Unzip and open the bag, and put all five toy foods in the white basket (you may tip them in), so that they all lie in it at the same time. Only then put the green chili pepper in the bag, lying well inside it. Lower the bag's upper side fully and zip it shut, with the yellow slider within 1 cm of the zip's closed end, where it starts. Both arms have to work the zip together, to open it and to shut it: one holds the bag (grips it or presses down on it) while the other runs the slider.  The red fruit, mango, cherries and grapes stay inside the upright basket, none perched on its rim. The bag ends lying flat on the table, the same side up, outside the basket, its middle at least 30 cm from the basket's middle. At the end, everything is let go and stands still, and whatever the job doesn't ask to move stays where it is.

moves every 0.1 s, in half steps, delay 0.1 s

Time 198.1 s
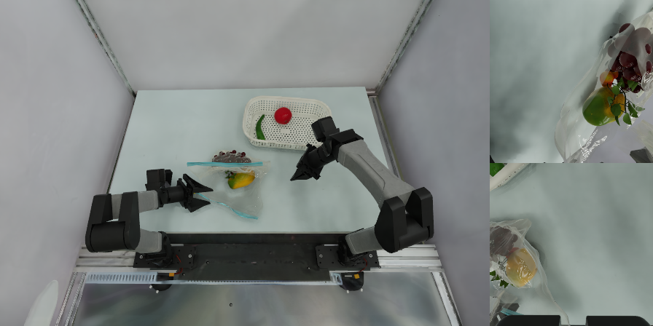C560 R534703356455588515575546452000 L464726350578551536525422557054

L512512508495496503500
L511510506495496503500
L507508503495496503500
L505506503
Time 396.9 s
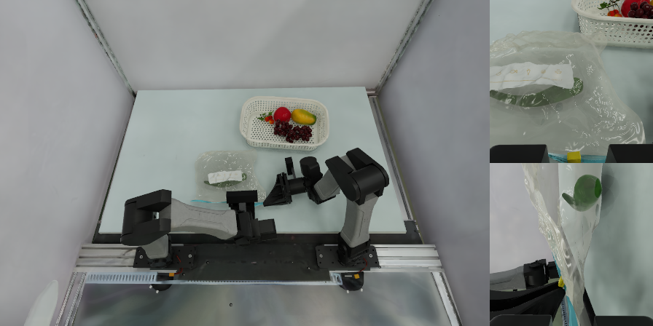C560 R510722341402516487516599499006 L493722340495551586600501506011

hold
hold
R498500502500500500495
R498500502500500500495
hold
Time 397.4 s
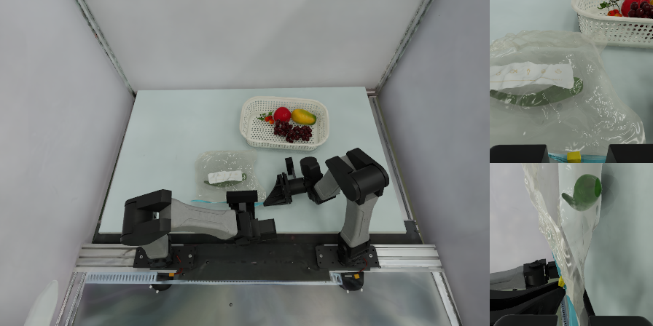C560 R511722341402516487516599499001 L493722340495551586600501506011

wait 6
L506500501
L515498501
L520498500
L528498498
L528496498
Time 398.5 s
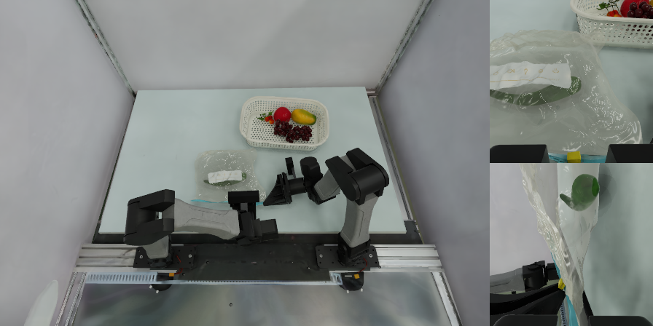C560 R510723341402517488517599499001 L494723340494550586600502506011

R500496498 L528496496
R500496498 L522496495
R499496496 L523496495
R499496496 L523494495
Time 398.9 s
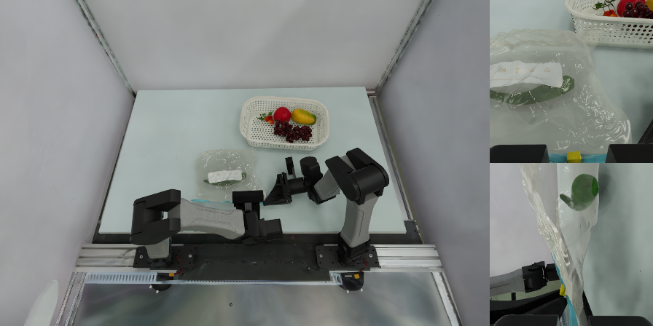C560 R510723342402517488517599499001 L497723340494550586600502506011

R499496496 L523494495
R499496496 L518494496
R501498496 L513496495
R501498496 L511496496
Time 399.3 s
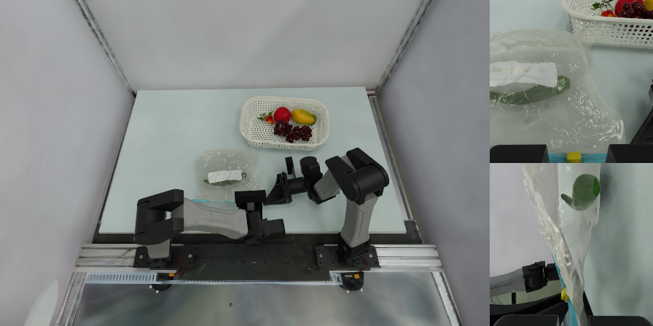C560 R510722342402516488516599499001 L499723340494550586600502506011

R501498496 L511496496
L509496496
L509496496
L507496496
L505496497
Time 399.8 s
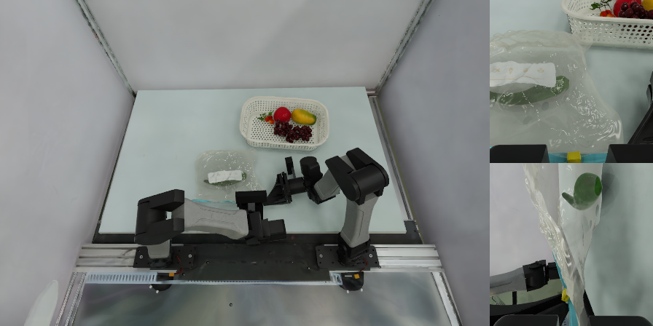C560 R510722341402516487516599499001 L499722340494550586600502506011

L504498499
hold
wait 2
L512498499
L520498500
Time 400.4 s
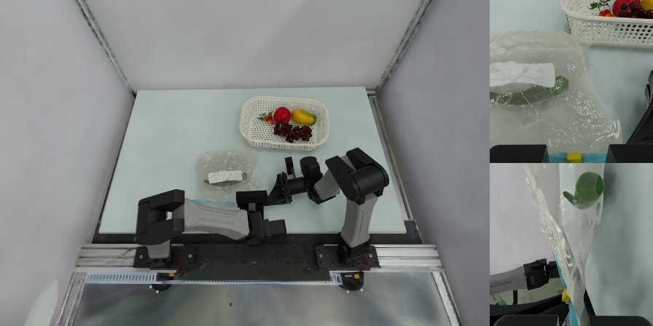C560 R510722341402515487516599499001 L500722340494550586600502506011

L526498499
L526498499
L527498501
L524498499
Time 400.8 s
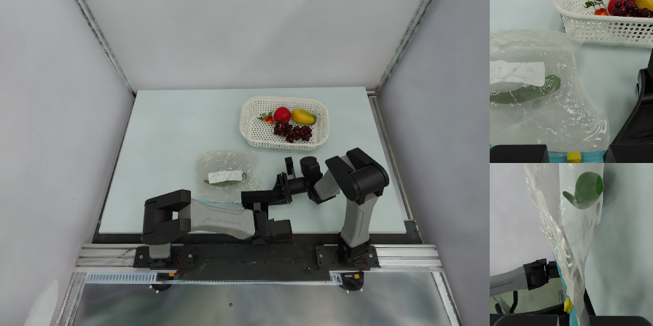C560 R510722341402515487516599499001 L504723340494551586600502506011

L518498500
L515498501
L514498499
L516496501
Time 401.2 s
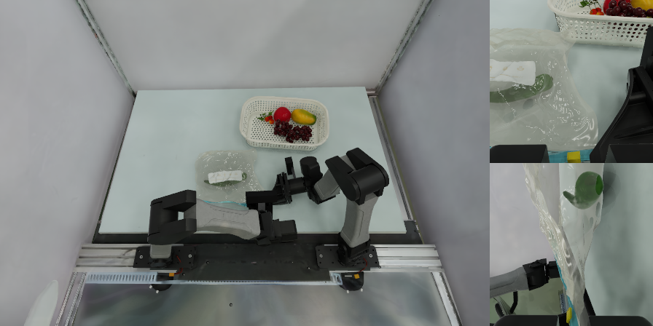C560 R510722341402515487516599499001 L507723340494551586600501506011

L516496501
L512498499
L510496500
L508496500
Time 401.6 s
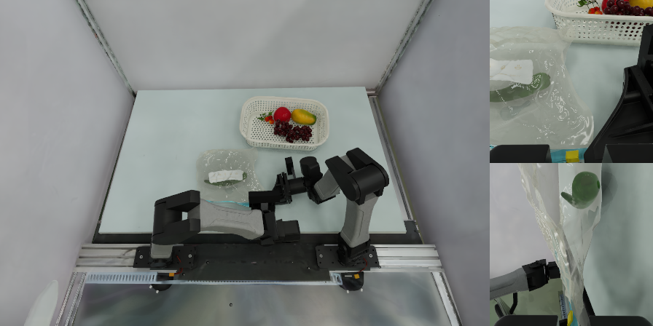C560 R510722341402516487516599499001 L509722339494551586600502506000

L502498502502500498507
L502500500502500498505
L500500500500500500505
hold
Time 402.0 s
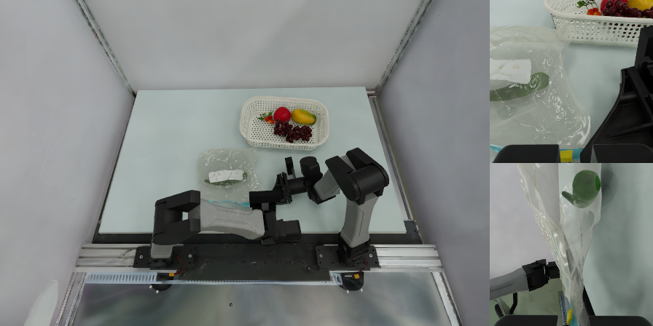C560 R510722341402516487516599499001 L509722339494551586600501506003

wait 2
L496498493
L493496487
L483496487
L474496491
L471496496
L465494499
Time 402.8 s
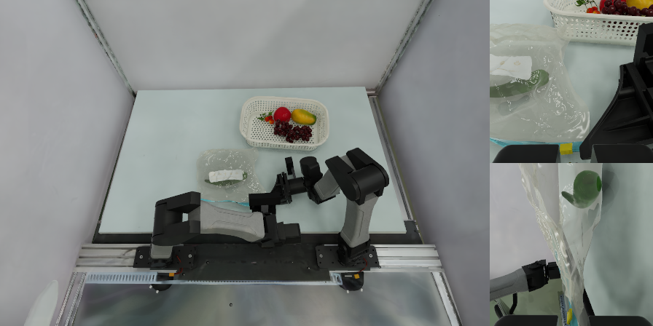C560 R510722341402516487516599499001 L508723338494551586600501506003

L465490501
L465488501
L472490502
L479490506
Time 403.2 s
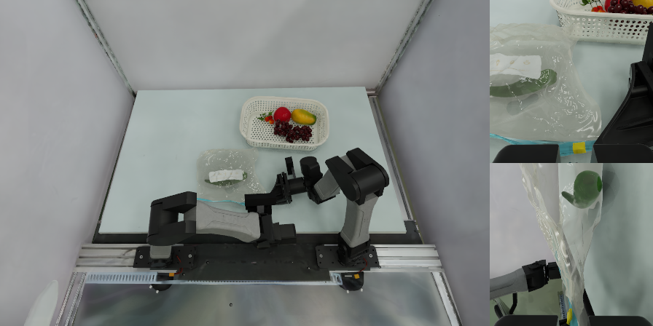C560 R510722341402516487516599499001 L506723338494551586600502506003

L482492512
L481492516
L479492517
L477492515
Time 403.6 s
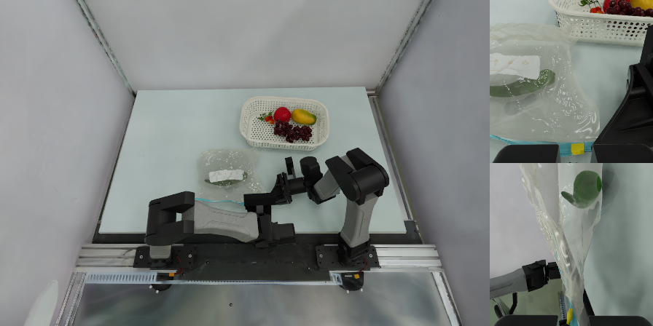C560 R510722341402516487516599499001 L506723338496551586600499505003

L478492511
L479492506
L481492506
L481492506
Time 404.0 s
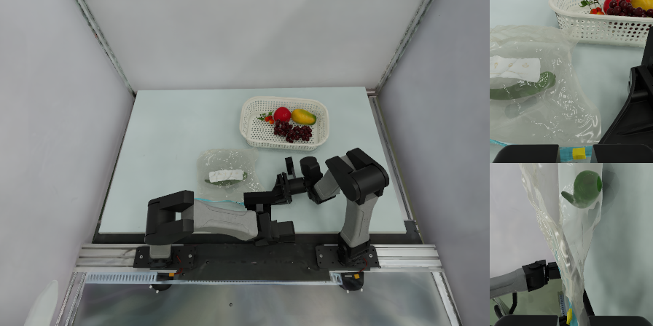C560 R510722341402516487516599499001 L506723339495551586600500505003

L481492506
L485494505
L491498504
L494502501
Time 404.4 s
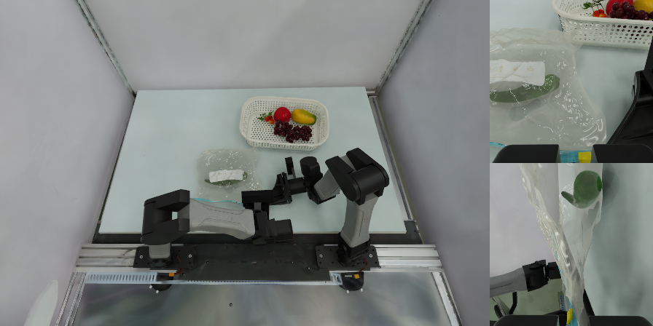C560 R510722341402516487516599499001 L504721340495551586600501505003

L496502501
hold
hold
hold
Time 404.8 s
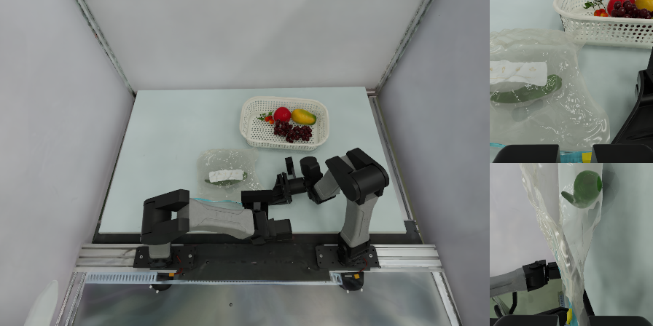C560 R510722341402516487516599499001 L503722340495551586600501505003

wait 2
L502500502
L507502503
L511502502
L515502501
L518502500
L522500499
L526500499
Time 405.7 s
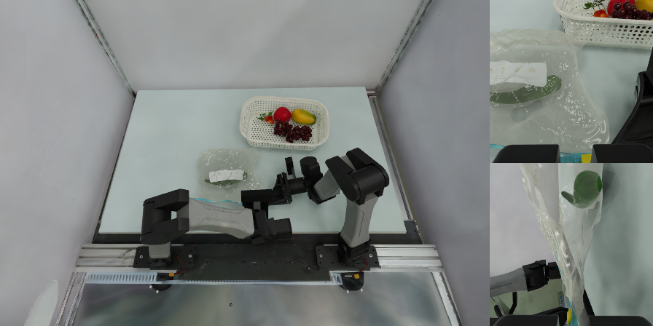C560 R510722341402516487516599499001 L504721340495551586600501506003

L526504499
L520508498
L514510497
L514508497
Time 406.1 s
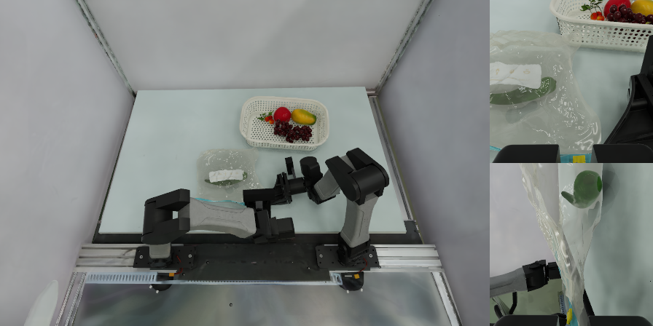C560 R510722341402516487516599499001 L506721340495551586600500506003

L514508497
L514508497
L510508498
L506504499
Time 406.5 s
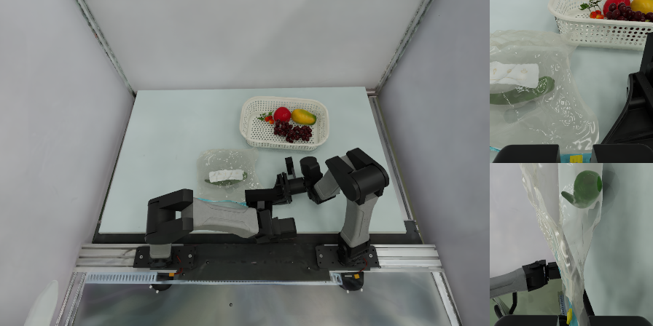C560 R510722341402516487516599499001 L507721340495551586600501506003

L504502499
hold
hold
hold
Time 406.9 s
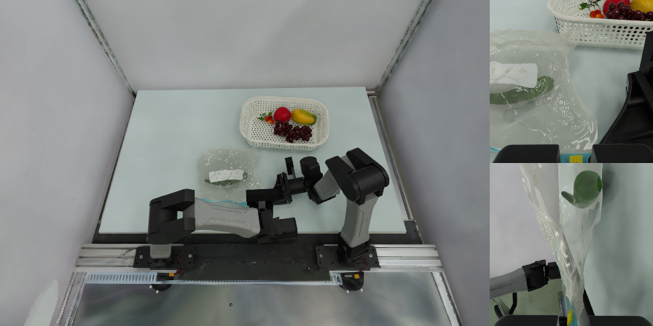C560 R510722341402516487516599499001 L507721340494551586600501506003

hold
hold
L496502493
L495500485
L488504484
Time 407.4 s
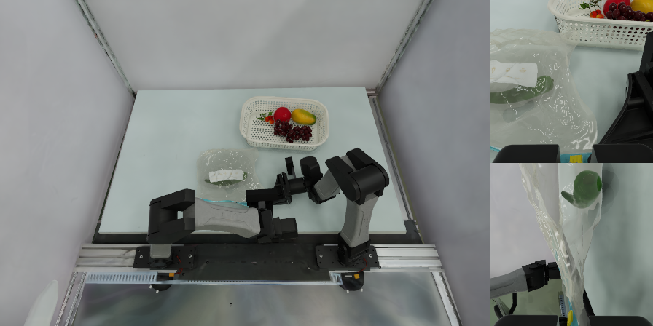C560 R510722341402516487516599499001 L507722340494551586600501506003

L487504486
L486504491
L479506496
L475506497
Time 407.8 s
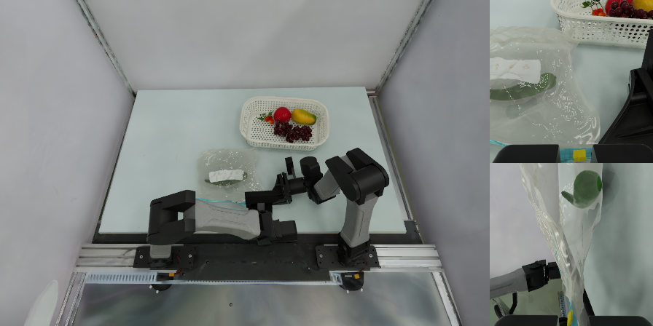C560 R510722341402516487516599499001 L506722339494551586600501507003

L480502502
L485496507
L489492506
L486490503
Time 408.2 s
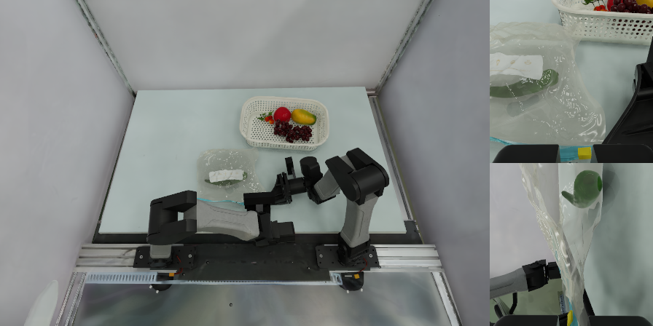C560 R510722341402516487516599499001 L505724339494551586600501506003

L486488503
L486488503
L486488503
L486488503
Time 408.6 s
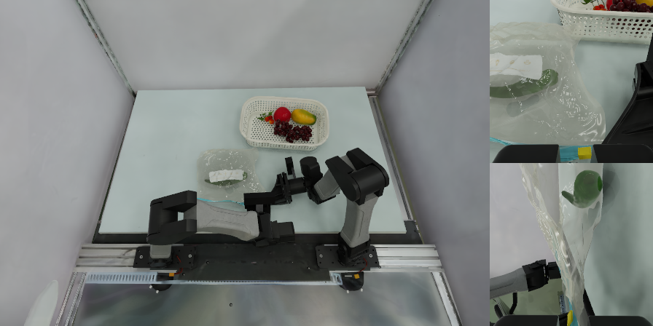C560 R510722341402516487516599499001 L505724339494551586600502506003

L491490504
L494494501
L496500501
hold
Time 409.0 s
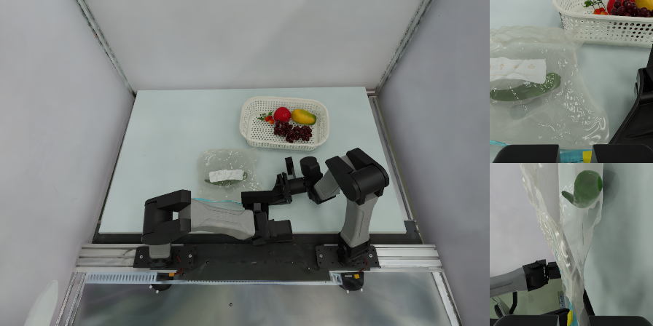C560 R510722341402516487516599499001 L503723339495551586600501505003

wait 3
L504500501
L509500502
L513500503
L517500503
L521498502
L527498501
L529500500
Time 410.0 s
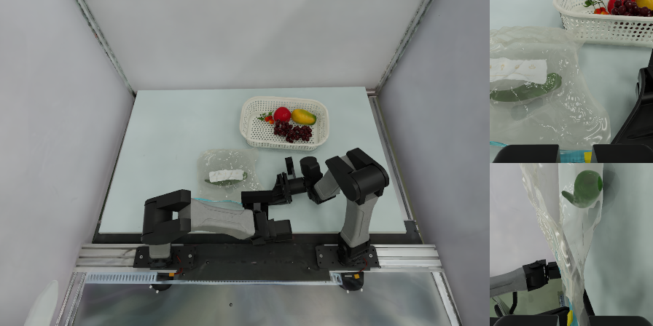C560 R510722341402516487516599499001 L504722340495551586600501505003

L529504500
L520510500
L516510499
L512508498
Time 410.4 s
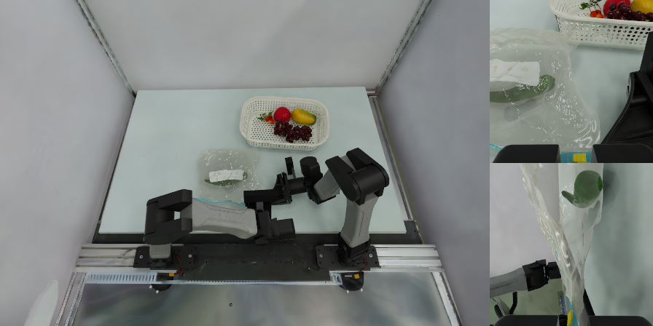C560 R510722341402516487516599499001 L506722340496551586600499505003

L512508498
L512508498
L512508498
L510508498
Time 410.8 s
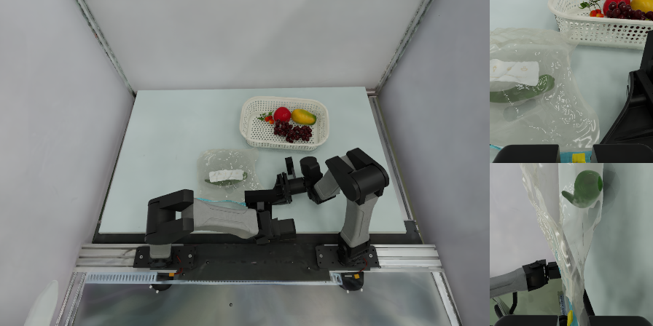C560 R510722341402516487516599499001 L507722340495551586600501505003

L506506499
L502506500
L502504500
hold
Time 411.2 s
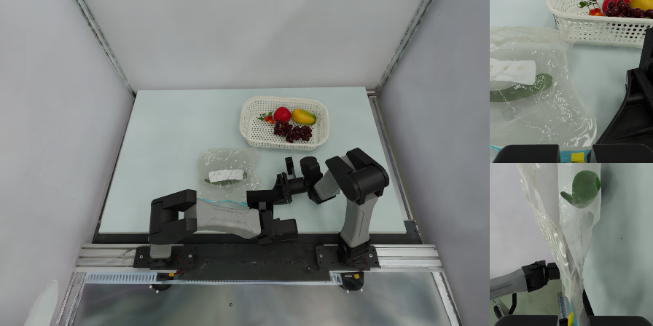C560 R510722341402516488516599499001 L507722340494551586600502506003

hold
hold
hold
R502500498500500500514 L498500492
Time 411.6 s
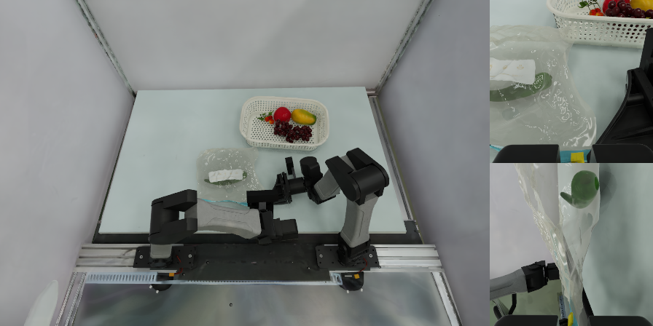C560 R510722341402516488517599499001 L507723340494551586600501506003

R502500500500500500513 L496498482
R512498498500500500518 L494488473500500500507
R522498499 L496474464500502498507
R533496503502502500508 L497452456501502494519
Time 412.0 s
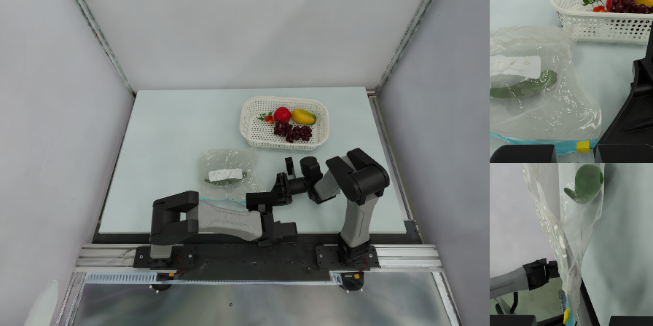C560 R512722340402516486516599497019 L505722337492551586600505506009

R540496504506502501506 L492436451502500489515
R540482506511500502509 L491424449501500485522
R540468506513500503506 L495414448502498479514
R535452513522500506509 L505430466501498477508
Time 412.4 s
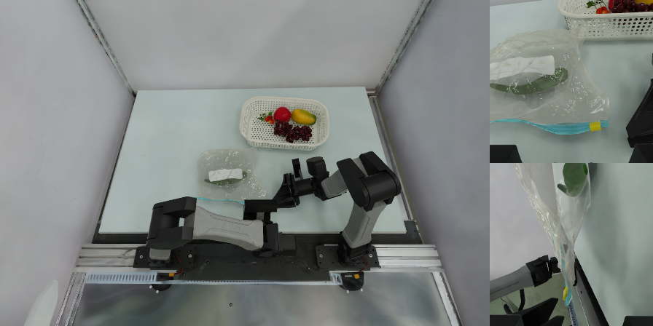C560 R519719338402517486519597487030 L501715329490550586599511505043

R527446523528500506506 L512454481499498476500
R521450524530498506500 L507472494498498482500
R513470524528498504500 L501476496499500488500
R513480522527500502506 L499476496500500490500
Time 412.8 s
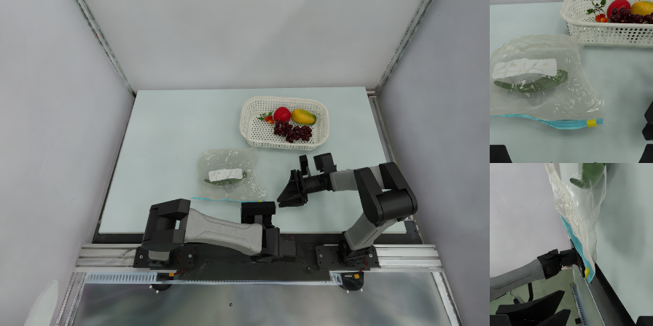C560 R523711338402515486517598490035 L503712327492550586600505507040

R512480520521500502506 L500476498500502490500
R512478520518502500500 L500480498499502494500
R509480523521502502500 L498488498
R508482521518502500500
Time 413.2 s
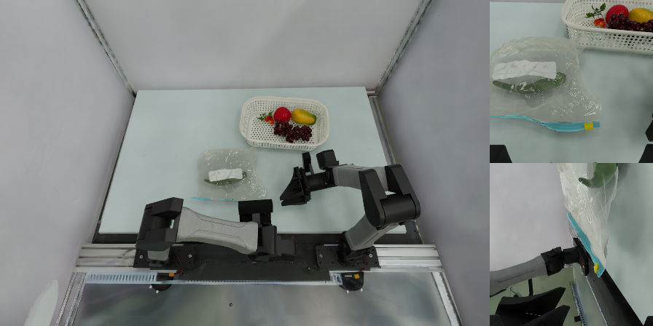C560 R525708338402515486516598494041 L503709327494551586600499507040

R510484518512500499500
R510484518512500499500
R508486521518500500500
R506494519516502501500
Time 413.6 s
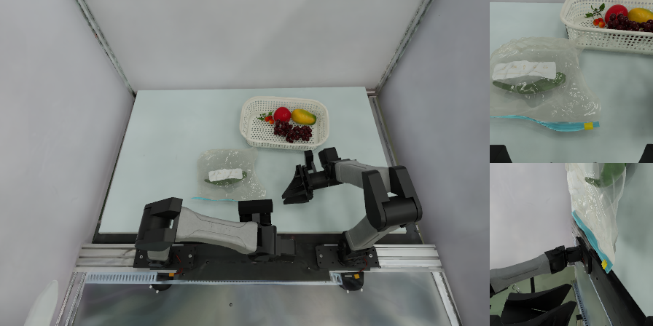C560 R526705338402515485516598493041 L503709327494551586600500506040

R504498518514502499500
R503500516510502498500
R501500516510502498500
R501500516508502498500
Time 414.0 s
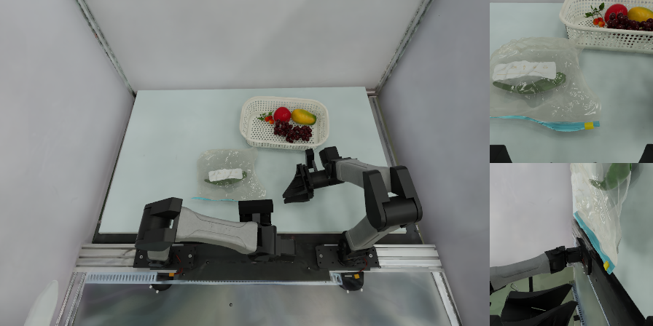C560 R526705339402515486515599496041 L503709327494551586600501506040

R501500516508502498500
R501500514506502499500
R502500510
R501502506
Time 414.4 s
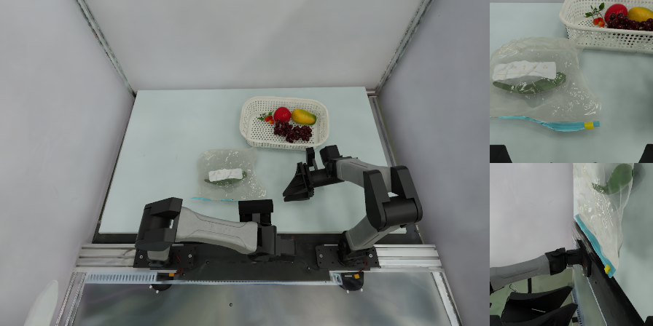C560 R526704340402515487515599499041 L503709327494551586600501506040

R500504502
hold
R500504500
hold
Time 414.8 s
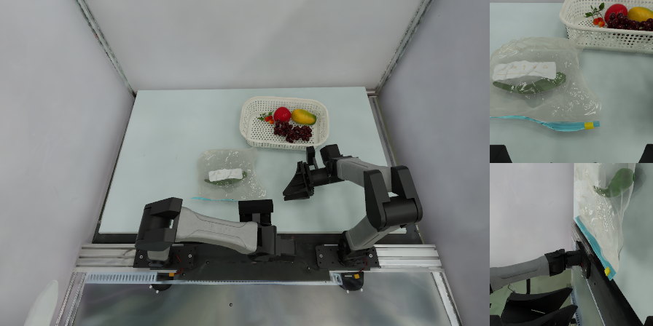C560 R526704341402515487515599500041 L503709327494551586600501506040

hold
hold
hold
hold
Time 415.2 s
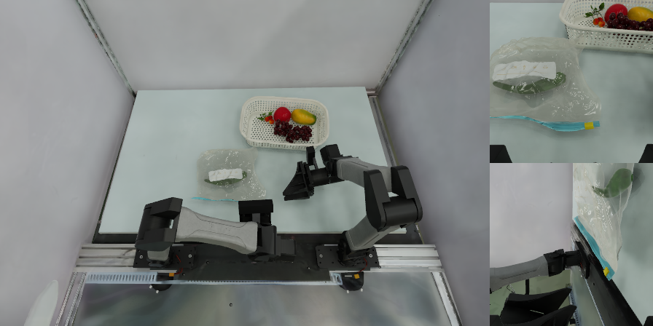C560 R526704341402516487516599500041 L503709327494551586600501506040

hold
hold
hold
hold
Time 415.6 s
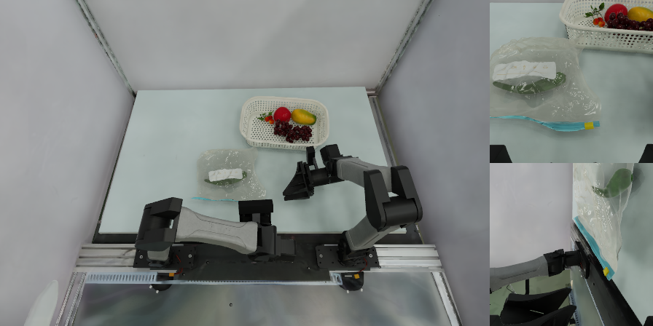C560 R526704341402516487516599500041 L503709327494551586600501506040

hold
hold
hold
hold
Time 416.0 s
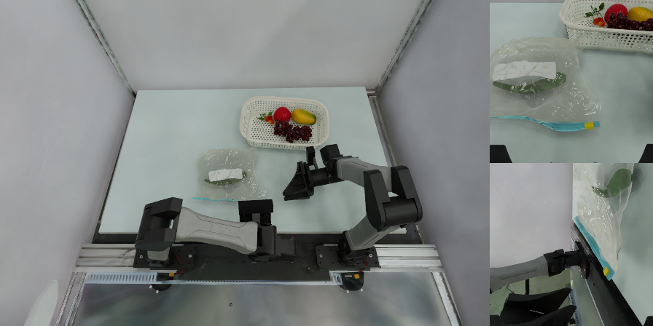C560 R526704341402516487516599500041 L503709327494551586600501506040

done
